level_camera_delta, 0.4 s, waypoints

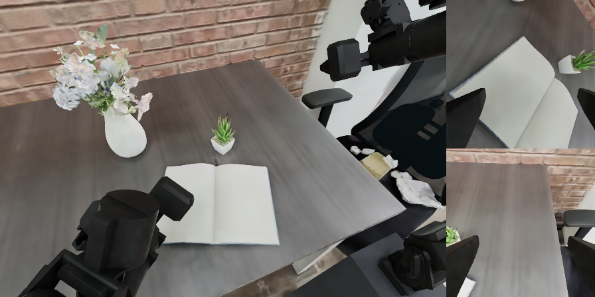R 250 222 431, -29 62 73, 93 0 38, 86. L -119 389 179, 0 62 78, 60 -62 50, 86. Camera 520, 1 75 66, 100 -1 0

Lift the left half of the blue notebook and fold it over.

L539545457501495474500
